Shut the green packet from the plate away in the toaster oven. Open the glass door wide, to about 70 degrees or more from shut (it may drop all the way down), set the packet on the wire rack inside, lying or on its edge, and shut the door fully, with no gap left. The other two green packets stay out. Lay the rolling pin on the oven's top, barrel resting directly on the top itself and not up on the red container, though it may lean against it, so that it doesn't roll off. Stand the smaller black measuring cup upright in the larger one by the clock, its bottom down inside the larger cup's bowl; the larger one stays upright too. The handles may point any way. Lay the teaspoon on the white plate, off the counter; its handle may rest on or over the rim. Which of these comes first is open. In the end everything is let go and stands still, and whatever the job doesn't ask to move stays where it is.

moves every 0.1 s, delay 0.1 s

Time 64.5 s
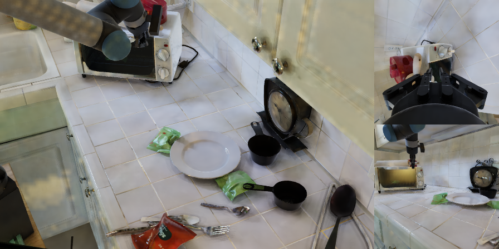C538 R462673586511579561485562423022

R500489495
R500493497
R500495498
R500496499
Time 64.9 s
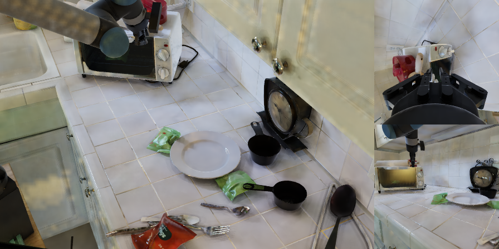C538 R462672585511579561485562423022

R500496499
R500497499
R500497499
hold
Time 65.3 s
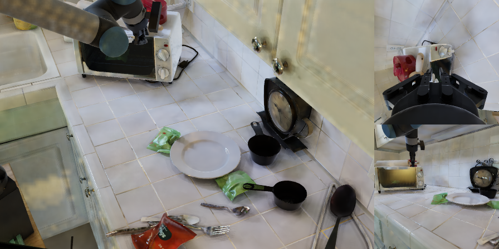C538 R462671585511579561485562423022

hold
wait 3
R511504493498501500500
R538514470494503498500
R576529434487506497500
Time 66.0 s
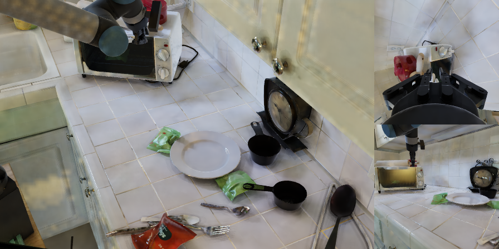C538 R463671584512579560485561422022

R614547386479508496500
R600542398481507497500
R574533420486505498500
R584542387482506499500
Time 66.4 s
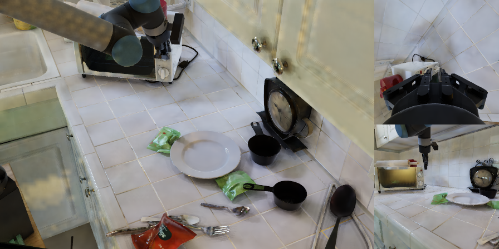C538 R487679562518586547482550415022

R562533411486504500500
R583548356479505502500
R564539382483504502500
R547531408487503502500
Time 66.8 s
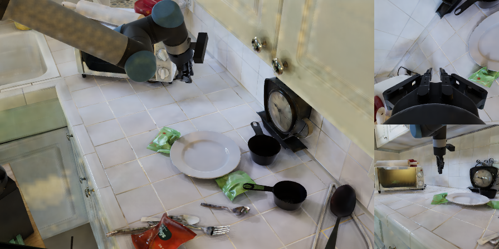C538 R504688535520592534479538410022

R552541367482503505500
R538533394486503505500
R543546340481503509500
R531537372485502508500
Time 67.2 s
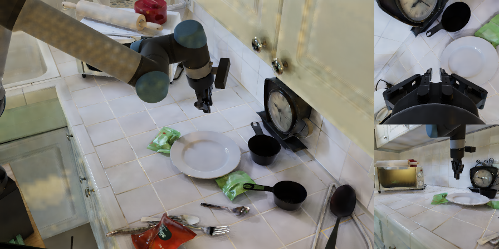C538 R515696508518596522476526406022

R521528402489501506500
R516534374487501509500
R510527403491501508500
R506534371488501511500
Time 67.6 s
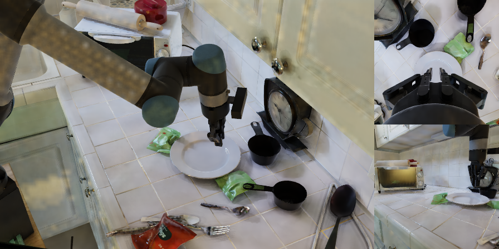C538 R521703479512599511473513405022

R502527400491501509500
R497528391491500510500
R495524408493500509500
R495518432495500507500
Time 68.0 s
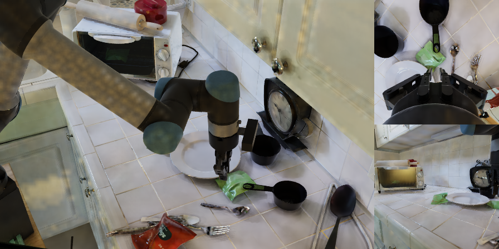C538 R522709453504600503472504404022

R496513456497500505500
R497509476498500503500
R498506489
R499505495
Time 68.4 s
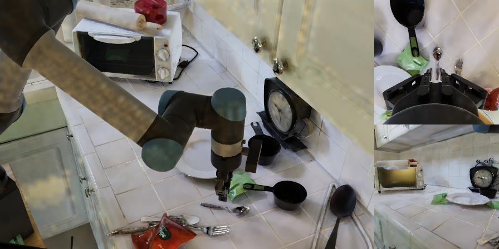C538 R521712442501600500472500404022

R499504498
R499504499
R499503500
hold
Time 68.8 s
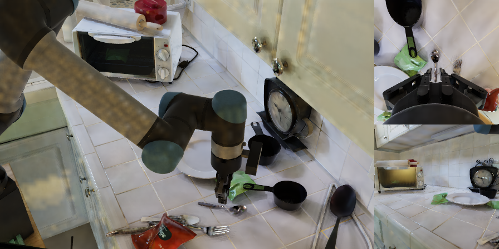C538 R521713442500600500472500404022

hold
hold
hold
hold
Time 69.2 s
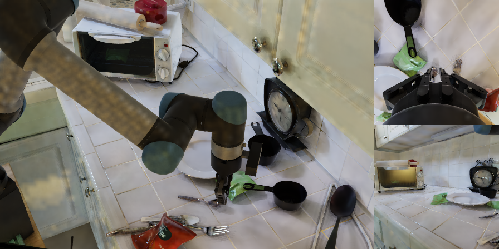C538 R521713442500600500472500404022

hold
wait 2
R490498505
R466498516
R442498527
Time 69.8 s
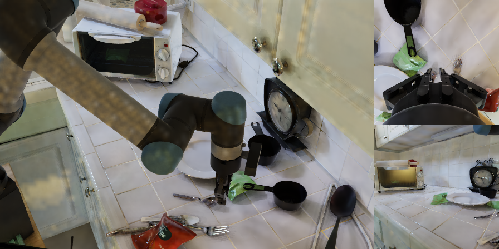C538 R519713442500600500472500404022

R435498529
R447498524
R465498516
R481498509
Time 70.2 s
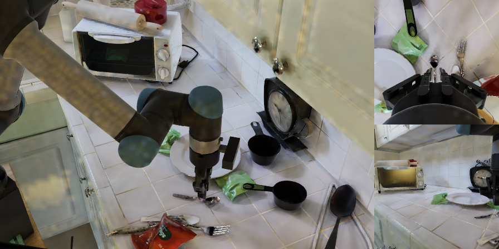C538 R506713448499600500472500404022

R491498505
R496497503
R499497502
R500497501
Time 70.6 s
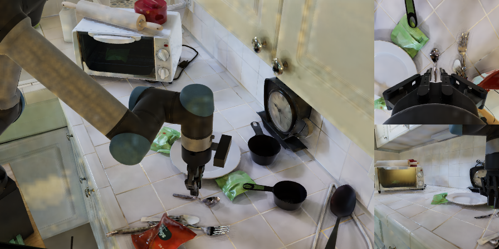C538 R503713450500600500472500404022

R501498500
hold
hold
hold
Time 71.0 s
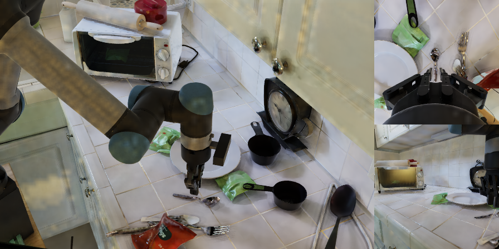C538 R503713450500600500472500404022

hold
R499503501
R498506502
R498512502
R498518502
R498523501
R498526501
R498522501
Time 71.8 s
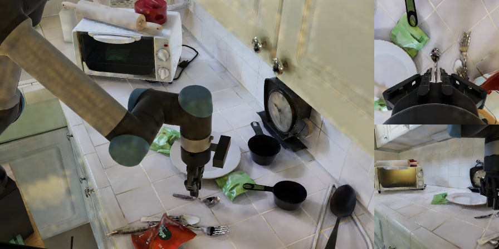C538 R503716450501600500472500404022

R498519501
R498516501
R498514501
R498512501
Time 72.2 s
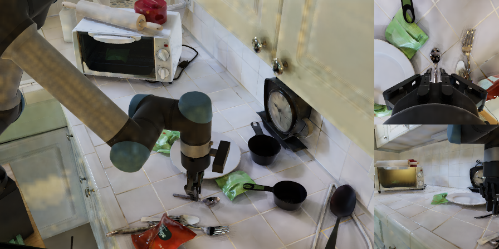C538 R503720450501600500472500404022

R498510501
R498508501
R498506501
R498506500
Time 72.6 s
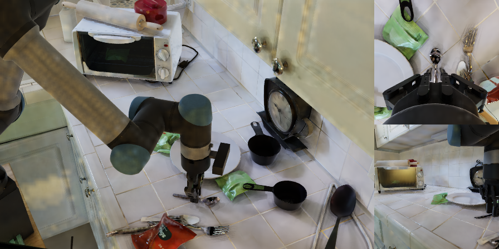C538 R503721450501600500472500404022

R498505500
R499503500
R499502500500500501478
R500500500500500500478
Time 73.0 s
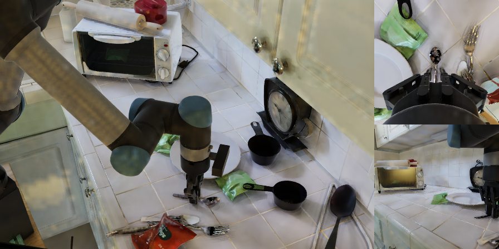C538 R502722450500600500472500404022

R500499500500500500478
hold
R500499500500500500490
R500499500500500500490
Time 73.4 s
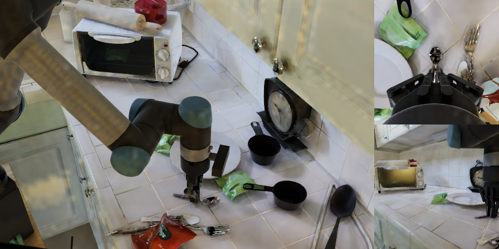C538 R502722450499600500472500404010

R500499500500500500490
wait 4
R501493500
R501487500
R501481499
R501477499
R501479499
R501479499
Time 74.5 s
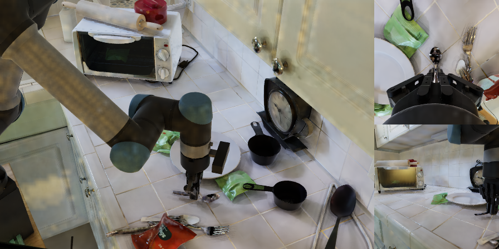C538 R502719450499600500472500404010

R501478500
R501477500
R501475499
R501478499
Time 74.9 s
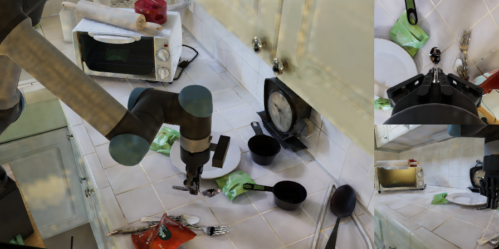C538 R502713450499600500472500404010

R501484499
R501490499
R501494499
R501496499
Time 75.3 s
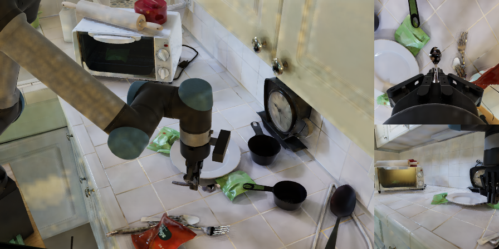C538 R502710450499600500472500404010

R501498500
hold
hold
R509501523
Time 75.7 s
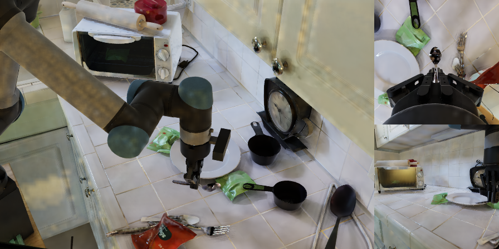C538 R502709450500600500472500404010

R524502578
R533504634
R529505623
R522506623
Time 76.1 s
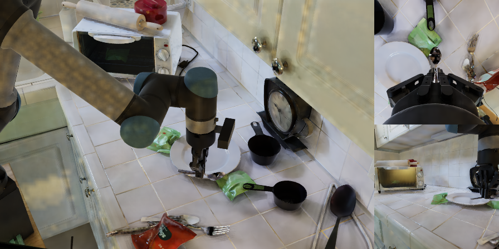C538 R508709469500600500472500404010

R512506585
R505505555
R502505531
R500505516
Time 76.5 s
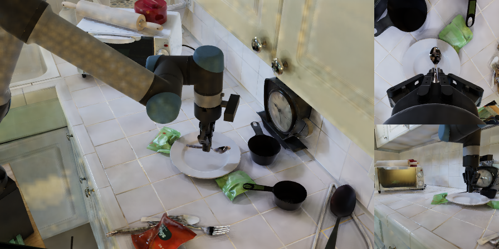C538 R512709489500600500472500404010

R499505508
R499505504
R499504502
R499503501
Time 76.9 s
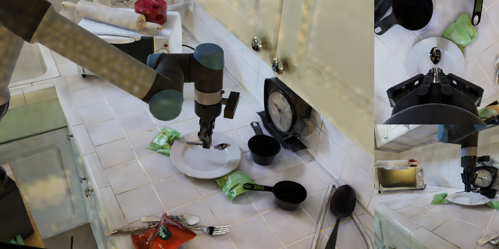C538 R512710491500600500472500404010

R499502500
hold
hold
hold
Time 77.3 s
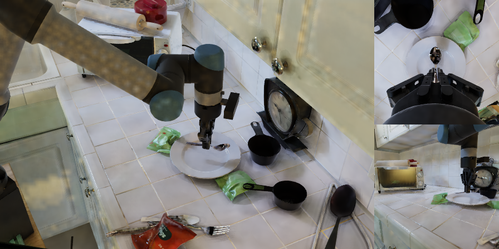C538 R511710491500600500472500404010

hold
R500505499
R500511499
R501517500
R501521500
R501524500
R501521500
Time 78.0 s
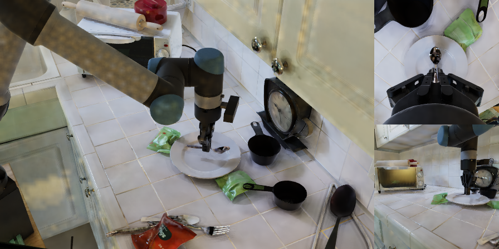C538 R512714491500600500472500404010

R500518500
R500513500
R500510500
R500507500
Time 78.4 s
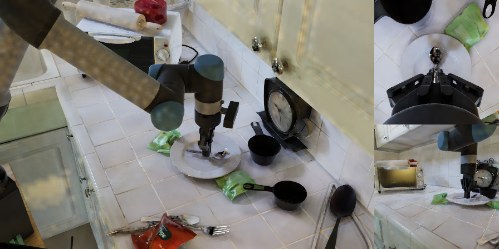C538 R512718491500600500472500404010

R500505500
R500503500
R500502500
hold
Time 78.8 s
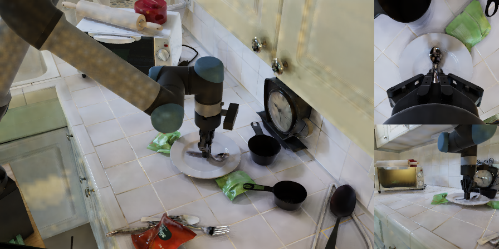C538 R512719491500600500472500404010

hold
R500500500500500500524
R500500500500500500524
R500500500500500500524
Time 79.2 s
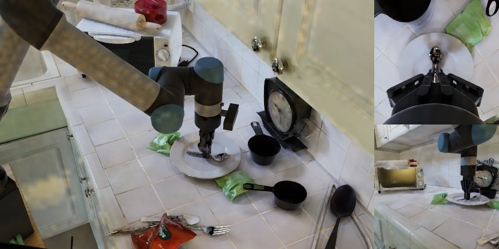C538 R512720491500600500472500404010

R500500500500500500524
R500500500500500500516
hold
hold
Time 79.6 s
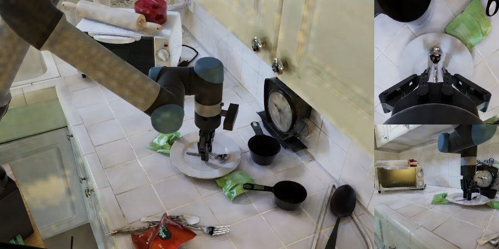C538 R512720491500600500472500404033

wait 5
R500494500
R500488500
R500485500
R501479500
R501476500
R502473500
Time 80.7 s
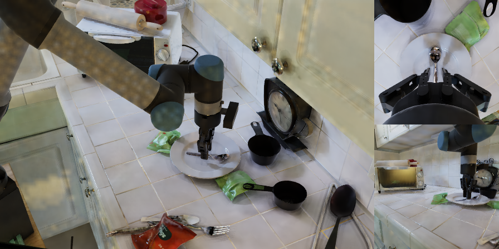C538 R511717491499600500472500404033

R502472500
R502476500
R502476500
R502475500
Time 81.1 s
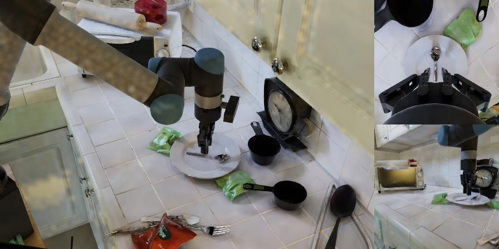C538 R511712491499600500472500404033

R502479500
R501484500
R501488500
R501492500
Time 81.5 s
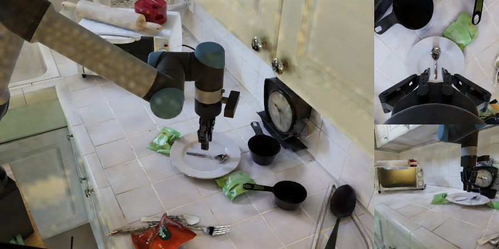C538 R511708491499600500472500404033

R502493500
R502494500
R502495500
R501496500
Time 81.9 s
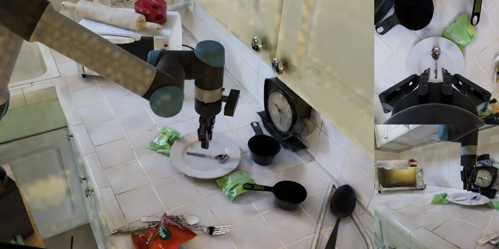C538 R512707491499600500472500404033

R501498500
hold
hold
hold
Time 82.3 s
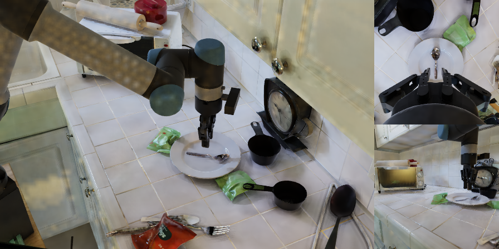C538 R512706491500600500472500404033

hold
R509501493
R532500473500498500500
R561500445
R586502415500496500500
R574503425500497501500
R578505410500497501500
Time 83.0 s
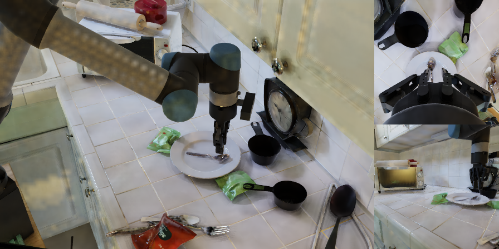C538 R527705478500600500474500403033

R571506408500497501500
R559507417
R541507438
R524506460
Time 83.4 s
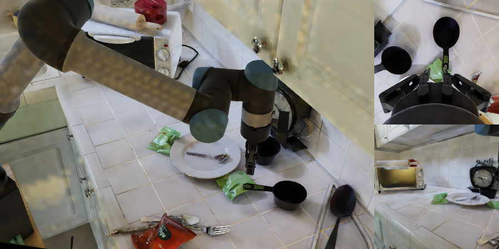C538 R543706458500600500477500403033

R512506478
R505505488
R502505494
R500504497
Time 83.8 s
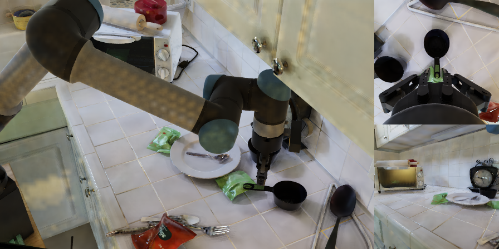C538 R546706452500600500477500403033

R499503499
R499502501
hold
hold
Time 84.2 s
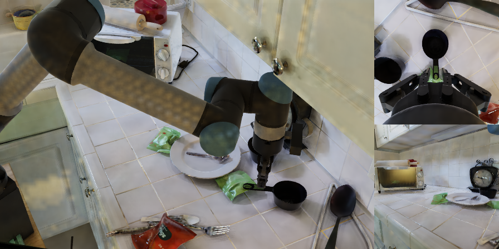C538 R546707452499600500477500403033

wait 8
R502501499
R505503498500499500500
R504509498
R504515498
R502521499
R502520499
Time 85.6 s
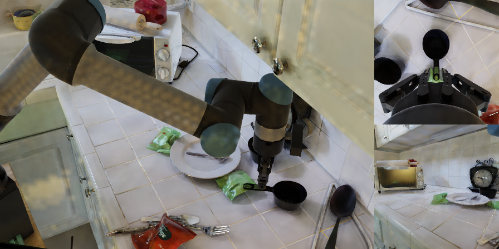C538 R547709452500600500477500403033

R501519499
R500517499
R499515499
R499513499
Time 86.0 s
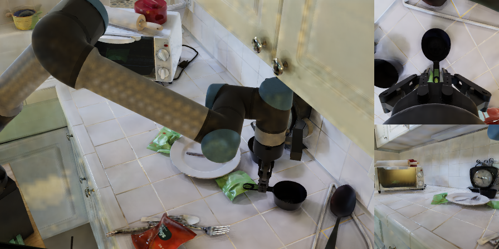C538 R547712452500600500478500403033

R499511499
R499509499
R499507499
R499507499
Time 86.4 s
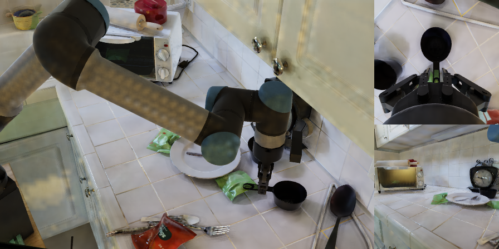C538 R547714452500600500478500403033

R499506499
R499504499
R500502499500500500466
R500500499500500500466
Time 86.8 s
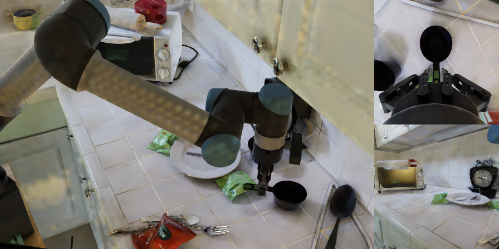C538 R547715452499600500478500402033

R500499500500500500466
hold
R500499500500500500478
R500499500500500500478
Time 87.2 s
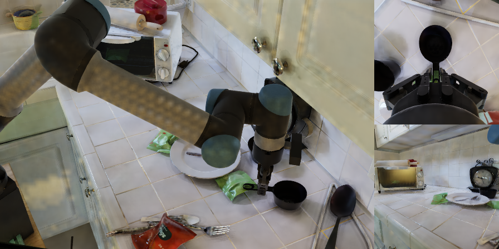C538 R547715452499600500478500402022

R500499500500500500478
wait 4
R500493500
R500487500
R500481500
R501476500
R501473500
R502472500
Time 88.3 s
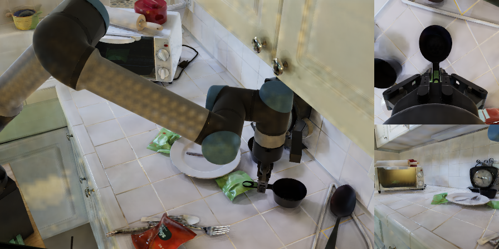C538 R547712452499600500478500402022

R502471500
R502471500
R502471500
R501471500
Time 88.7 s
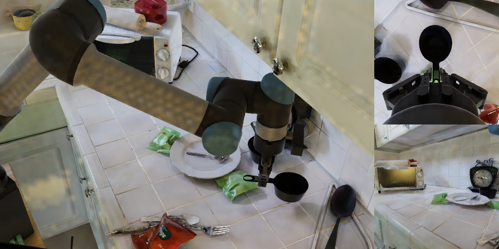C538 R547706452499600500478500402022

R501477500
R501483500
R501488500
R502492500
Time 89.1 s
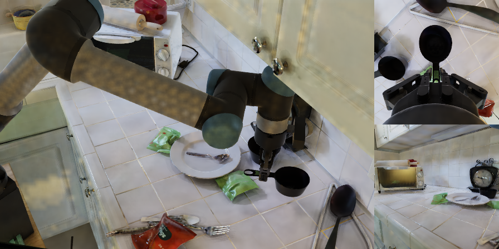C538 R547702452499600500478500402022

R501494500
R501497500
hold
hold
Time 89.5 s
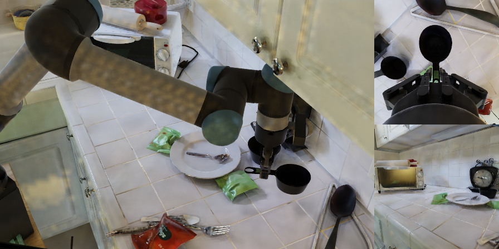C538 R547700452499600500478500402022

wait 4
R500502500
R500502500
R499502500
R499502500
R496501529501500501490
R484498591502499504490
R468495650502498506490
